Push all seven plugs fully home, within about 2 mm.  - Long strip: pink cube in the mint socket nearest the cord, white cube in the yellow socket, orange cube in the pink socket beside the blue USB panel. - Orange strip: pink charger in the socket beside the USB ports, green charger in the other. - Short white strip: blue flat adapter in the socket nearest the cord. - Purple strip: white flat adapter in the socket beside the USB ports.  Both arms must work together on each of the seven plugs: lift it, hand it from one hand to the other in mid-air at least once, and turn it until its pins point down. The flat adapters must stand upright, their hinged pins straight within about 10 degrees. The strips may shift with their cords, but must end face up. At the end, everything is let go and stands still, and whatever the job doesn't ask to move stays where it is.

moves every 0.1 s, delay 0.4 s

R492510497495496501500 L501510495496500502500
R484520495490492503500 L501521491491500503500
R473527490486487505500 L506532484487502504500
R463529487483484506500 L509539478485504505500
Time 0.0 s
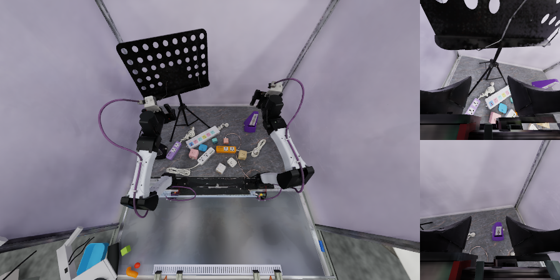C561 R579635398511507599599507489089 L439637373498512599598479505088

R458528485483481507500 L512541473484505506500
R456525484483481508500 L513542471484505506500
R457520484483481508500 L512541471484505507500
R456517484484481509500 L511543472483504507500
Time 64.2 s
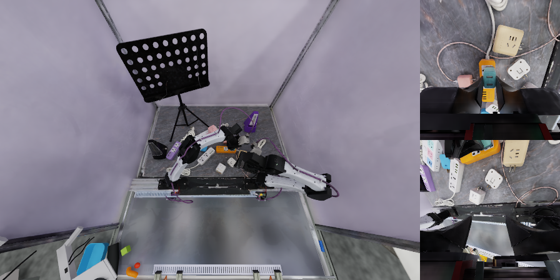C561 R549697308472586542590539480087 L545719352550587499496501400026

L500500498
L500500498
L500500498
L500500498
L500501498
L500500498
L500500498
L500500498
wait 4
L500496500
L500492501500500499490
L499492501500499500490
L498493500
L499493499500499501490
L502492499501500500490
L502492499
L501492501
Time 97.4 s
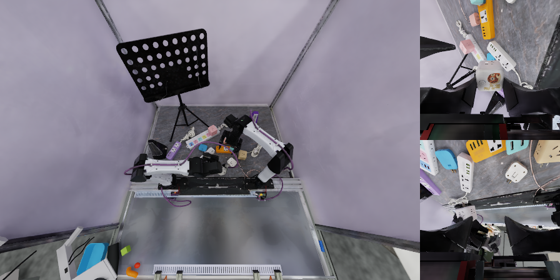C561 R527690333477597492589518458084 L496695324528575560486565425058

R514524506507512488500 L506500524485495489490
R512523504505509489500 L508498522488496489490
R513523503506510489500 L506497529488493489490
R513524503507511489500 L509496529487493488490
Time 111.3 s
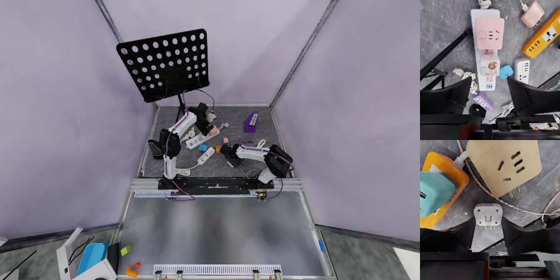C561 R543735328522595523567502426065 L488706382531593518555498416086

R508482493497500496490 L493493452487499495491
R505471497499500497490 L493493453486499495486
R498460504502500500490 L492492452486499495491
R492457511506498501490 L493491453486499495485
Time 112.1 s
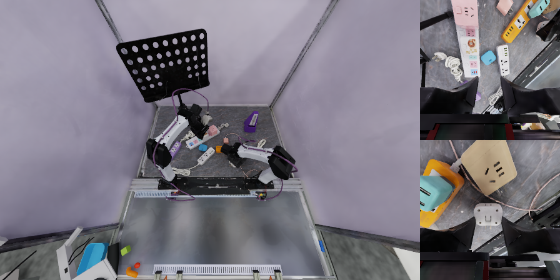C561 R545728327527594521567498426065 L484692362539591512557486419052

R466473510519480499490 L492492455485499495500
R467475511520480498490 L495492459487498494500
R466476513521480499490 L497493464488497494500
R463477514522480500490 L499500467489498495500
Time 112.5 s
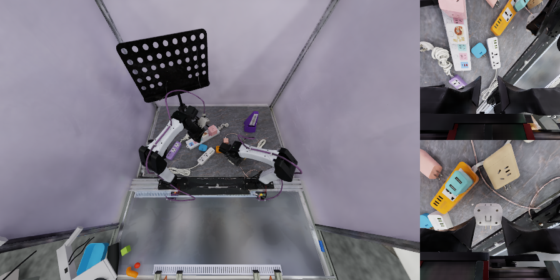C561 R541720328524591533574504433065 L481685351544590508558479421038

R461477515523480500490 L501507470490499496500
R459476515523479500490 L503516474489500498500
R458476514523479500490 L504519480489502500500
R456475514523479501490 L506517487491502500500
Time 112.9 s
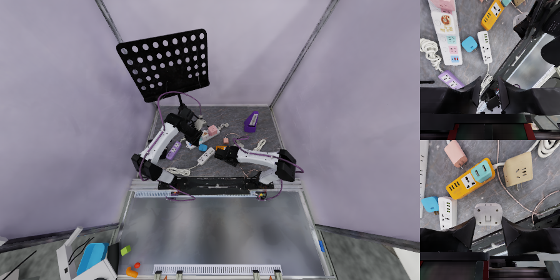C561 R534715328519584551586510451065 L479679341549587505558473423038

R455475514524479501490 L506514492493502499500
R457476512524479500490 L505513494493501499500
R461478510523480499490 L505511495494501499500
R464480508522480498490 L505510496494501499500
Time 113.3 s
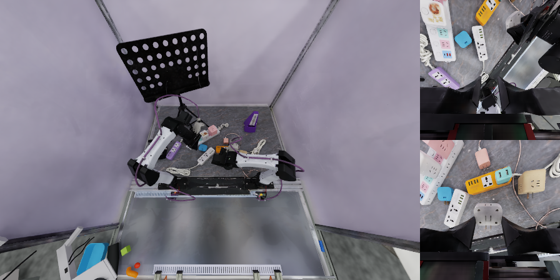C561 R527711329509573568595514473065 L478680335550587503559469425038

R465479507522481499490 L505510496494502499500
R463477506522480500490 L505509496495502499500
R461474504521479502490 L504508498496501499500
R459471504522478503490 L503506500
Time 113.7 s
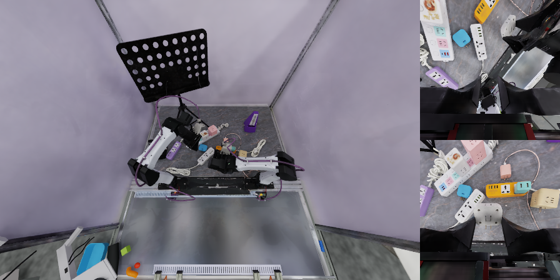C561 R517707331494559580599515497065 L478681334549587502559468426038

R457468504522478504490 L501503501
R458467503523478505490
R458464502523478505490
R458463501523477506490
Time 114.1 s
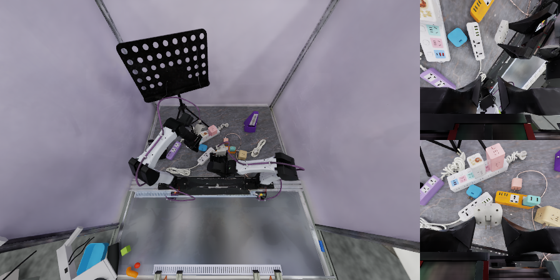C561 R510706331479547586598507520065 L479682333551586498558464427038

R457463500521476506490
R462469498517480506490
R465473497515482506490
R468476496514484506490
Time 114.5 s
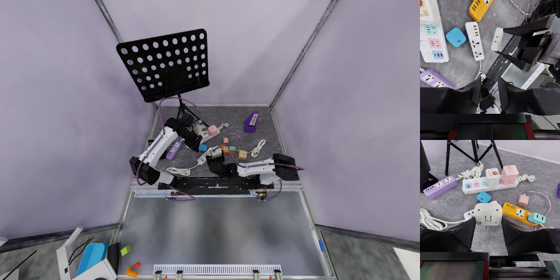C561 R503702333463532587592498540065 L480683333551586496557463427038

R471478496512484506490
R474479497511486506490
R478480497509488507490
R479482499509488506490
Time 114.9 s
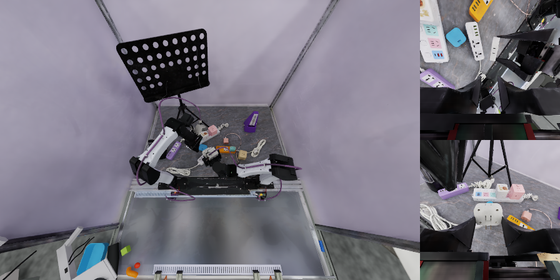C561 R495697333448519583583489554065 L480683333551586496557463427038

R480486500509488505490
R481488500509489504490
R483489499507491505490
R485489499506492505490
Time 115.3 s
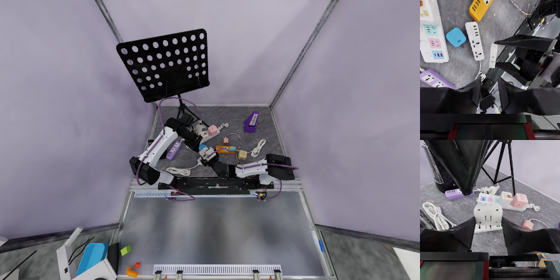C561 R491695332441513580578485560065 L480683333551586496557463427038

R487488499504493506490
R489488499503494507490
R489489498502495507490
R490489498502495507490
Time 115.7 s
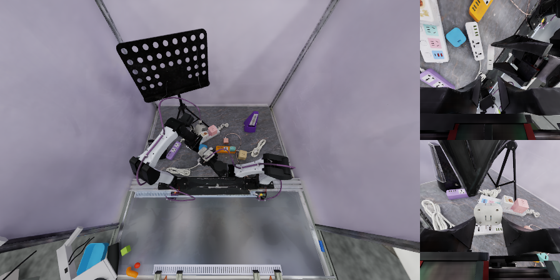C561 R489695333437511577574479563065 L480683333551586496557463427038

R490489498502495507490
R490489498502495507490
R491490498502496506490
R493491498501498506490
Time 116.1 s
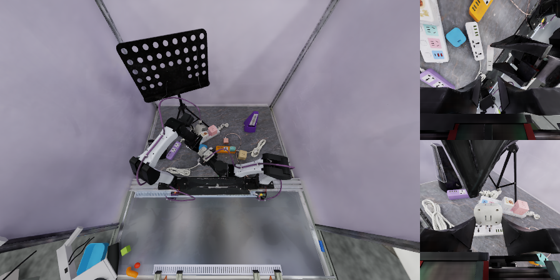C561 R489695333436510576573478564065 L480683333551586496557463427038

R496492499501499505490
R498493500500500504490
R499495500
R500498500
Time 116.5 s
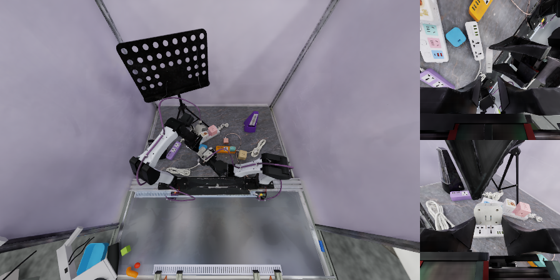C561 R487694333433508574572479567065 L480683333551586496557463427038

hold
hold
L503503503502499501500
L505505507504498501500
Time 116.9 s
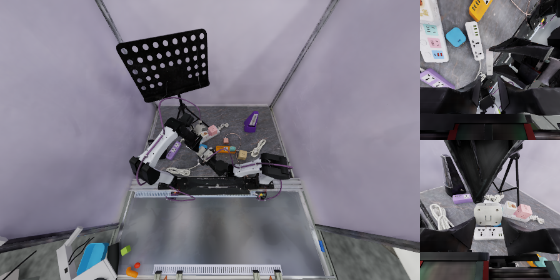C561 R486692333433505574572481567065 L480683333551586496557463427038

L508509507504498501500
L511514506503498501500
L511518503
L509521501
L506518502500497501500
L505516502
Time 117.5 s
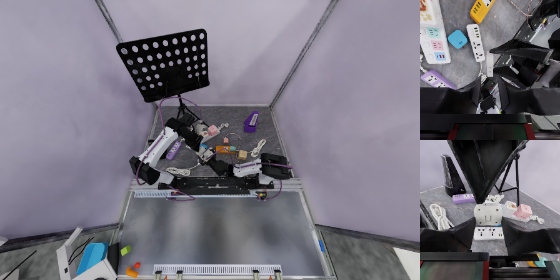C561 R486692333433505574572481567065 L481683334551586499557465425038

L505514502500498501500
L505515500
L504514500
R499498500 L502515498498498501500
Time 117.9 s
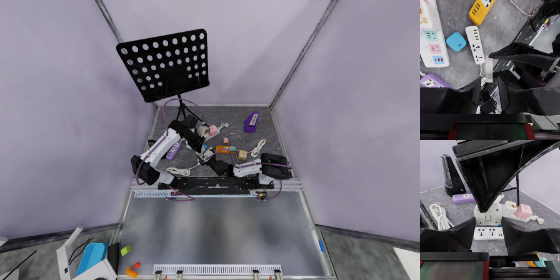C561 R486693333433505574572481567065 L484687334550587499557466425038

R499498500 L500514497497498502500
R499497500 L500512498498498501500
R499497500 L500510498
R499497500 L500509499
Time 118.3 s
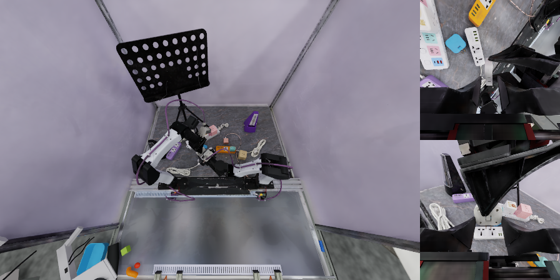C561 R486693333433505574572481567065 L485689334550587499556467424038

R499497500 L501508499
R499497500 L501508499
R499497500 L500508499
R499497500 L500506499
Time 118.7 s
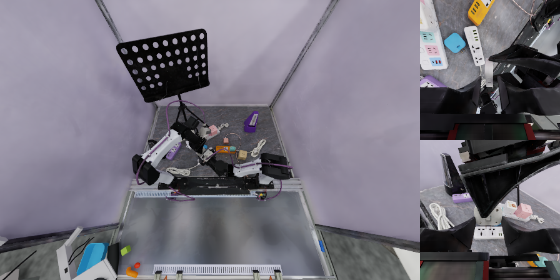C561 R486693333433506574572481567065 L485690333550587498556466425038

R499497500 L500503500
R500498500
hold
hold
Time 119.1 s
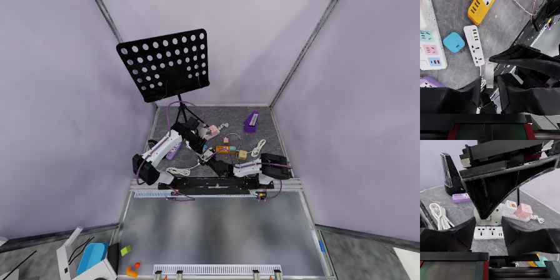C561 R486693333433506574572481567065 L485692333549587498557466425038

hold
L499500499500500501468
L500500500500500501468
L500500499500500500478
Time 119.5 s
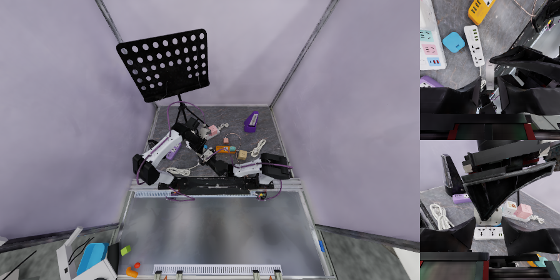C561 R486693333433505574572481567065 L485692333549587498558465426038

L499500500500500501491
R500499500501500500522 L499500500500501501491
R500499500501500500521 L499500500500501501491
R502500501500501499519 L496501499
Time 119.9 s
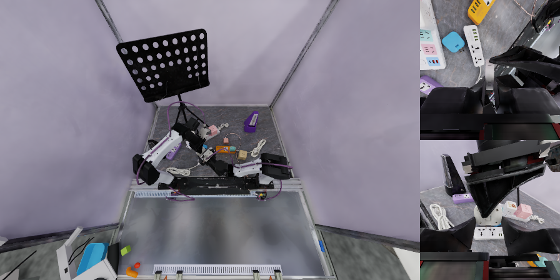C561 R486693333433505574572481567065 L485692333549587498558465426016

R504503503500503499500 L495502496499502502490
R512508497497504498500 L490499499500501504490
R519515490495506497500 L485497501501500505490
R525516481490506497500 L475497507503497507490
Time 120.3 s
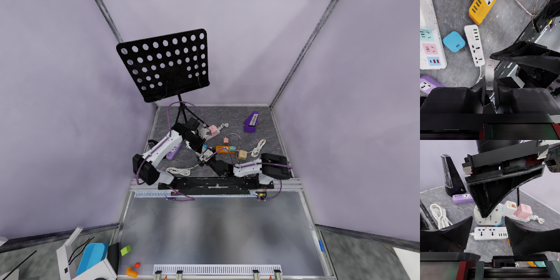C561 R486692333433505574572481567084 L485692333549587499559466426016

R530520473487506497500 L467498512505495509490
R524529487483509495500 L461500517507493510490
R516538503479512493500 L460502517508493511490
R509547518477515490500 L460506516507493512490
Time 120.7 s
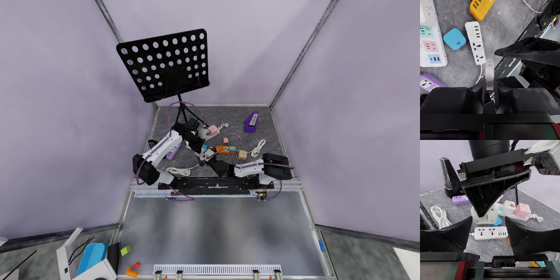C561 R487690332434505575574485565085 L483693333546589498560468426016

R504545525476516491500 L459509515506493513490
R503543525475517492500 L457511514505492513490
R505545523474517492500 L457511515505492513490
R505545520474516492500 L457511515506493513490
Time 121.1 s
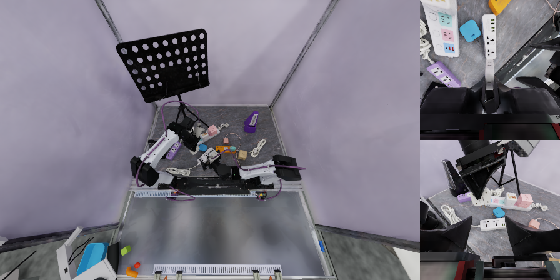C561 R492690327438513578578497563085 L473693338537593508568479430016

R505545519473515492500 L458510516507493513490
R506545517473515491495 L459510517507493513490
R507545516472515491495 L459509518508493513490
R508544514472515491495 L458508520508493513490
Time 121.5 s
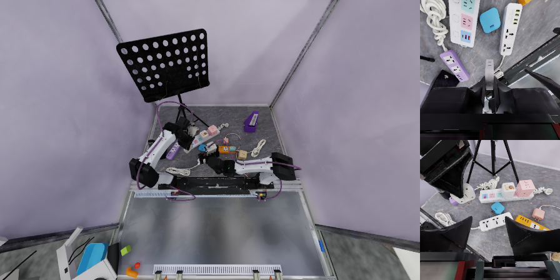C561 R490695335451530582587510548085 L462696341524596514576490436016

R510544513472515491500 L457509520508493513490
R511543513472515491500 L456508522509492513490
R511543512472516491500 L456508524509492513490
R511541511472516491500 L460513522509491511490
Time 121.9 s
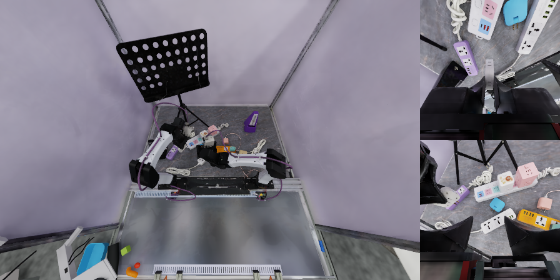C561 R488699343463548580593520531081 L450700345511597520582503442016

R511540510471516491500 L464518521508490510490
R513540509471516491500 L476527512505493507490
R514539508471516491500 L486531507502497505490
R516536500477511491500 L493523506501499503490
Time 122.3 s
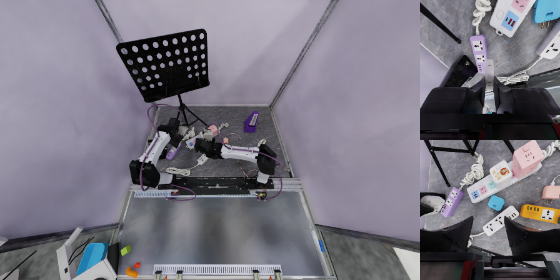C561 R486704350474565572596525512080 L438703349498597526585515450016

R515535500477511491500 L495516505
R514533500477511491500 L496511505500500502490
R510528502481509492500 L496510503
R513529504483509492500 L496508502
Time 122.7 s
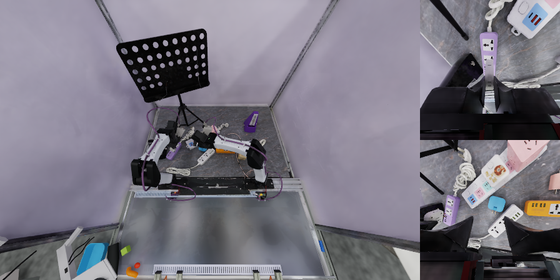C561 R485708357484579559596526491080 L432711350490596528587522456016

R516529499485507491500 L496506502
R511524500487506493500 L496505502
R510523501489505493500 L496504502
R512524499489504492500 L496504502
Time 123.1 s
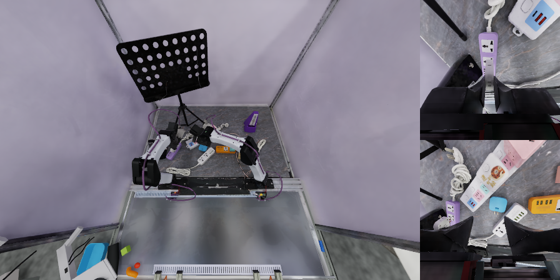C561 R484711361489587548595524479080 L432714350490595528587522457016

R512524499491503492500 L497504501
R511524500492503492500 L497502501
R511524501492503493500 L498501500
R511522500493502493500
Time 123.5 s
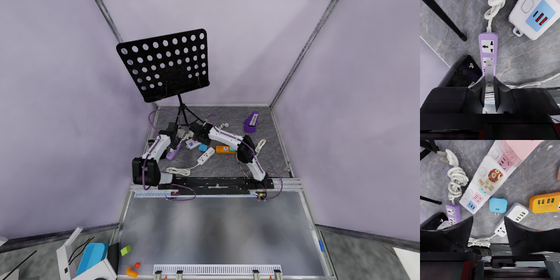C561 R483712363490590543593523472080 L432714351489595528587523456016

R512523498493502493500
R513522496494501492500
R512522495494501492500
R512522495494501492500
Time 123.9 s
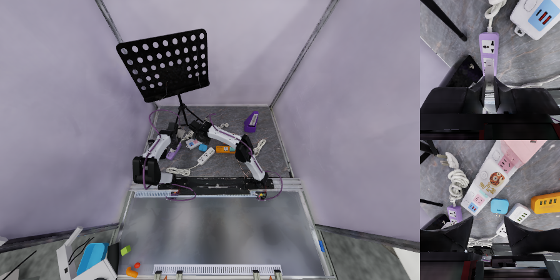C561 R482712365491591542593523470080 L431715351488595528587523456016

R512522495494501492500
R511521495494501493500
R509514496496501495500
R505504498
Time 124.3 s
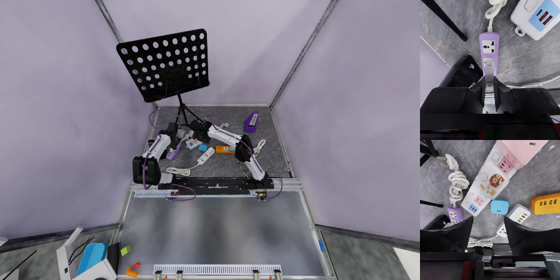C561 R482712365491591541592523469080 L431715351488595528587523456016

R502498500
R500497500
R499497500
R499497501
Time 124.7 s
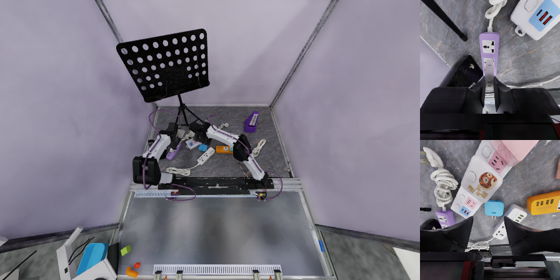C561 R485718364498593536593514467080 L431715351488595528587523456016

R499497501
R499497501
R499497501
R499497501
R499497501
R499497501
R499498501
R499497501
R499497501
R499497500
R499498500
R499498500
R499498500
R499498501 L499502501501499500490
R499498500 L499504503502499500490
R499498500 L499506502
R500498500 L499507502
L500505502
L500504501502499501490
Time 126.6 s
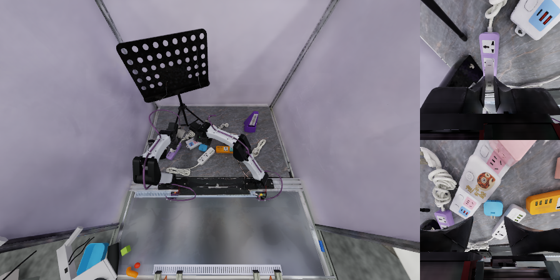C561 R486718364498593536593514467080 L431715351488595527587523456016

L500502502
L500502502
L500502501
L501502501
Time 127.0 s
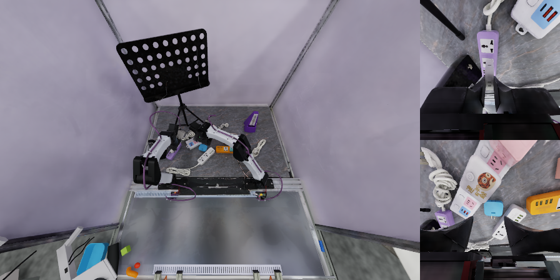C561 R485718364498593536593515467080 L431718350488596527587523456016

L501502501
L501502501
R501502500 L501502501
R501502500 L501502501
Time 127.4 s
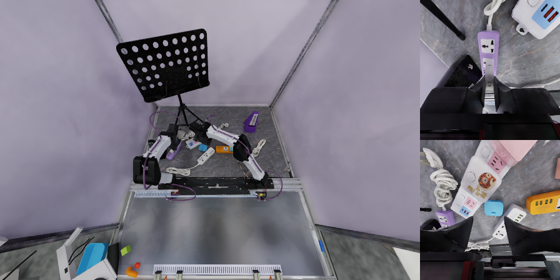C561 R485718364498593536593515467080 L431718350487595527587524457016

R501502500 L501502501
R500502499 L501502501
R501502500 L501502501
R501502500 L501502501
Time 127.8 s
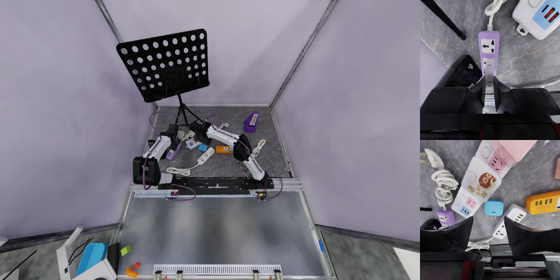C561 R485717364497593536593515467080 L430718350487595528587525458016

R500502500 L501502501
R500502499 L501502501
L501502501
R500502499 L501502501
L501502501
L501502501
L501501501
L501502501
L501502501
L501502501
L501502501
L501502501
L501502500
L502501500
L502501500
L502503502
L502505503501500500490
L501507502500500500490
L501509500
L502509498
L503506498497501499490
L503503498497501498490
L503503497497501498490
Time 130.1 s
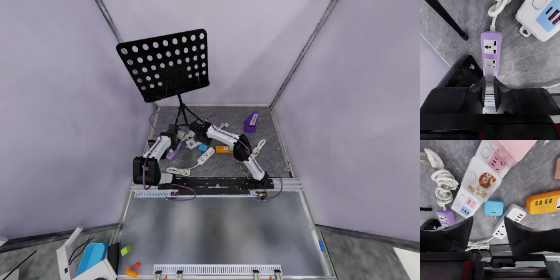C561 R485717364498593536593515467080 L430718351485594530587527459016

L504502497497501498490
L505502497497502498490
L504502497497501498490
L504501497497501498490
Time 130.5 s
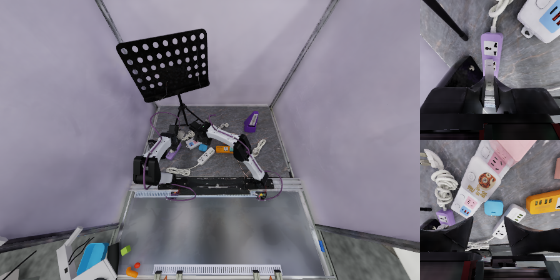C561 R485717364498593536593515467080 L429719351484594530587528459016

L503500497
L503500497
L503500497
L501492499499500499490
L499483501501500500490
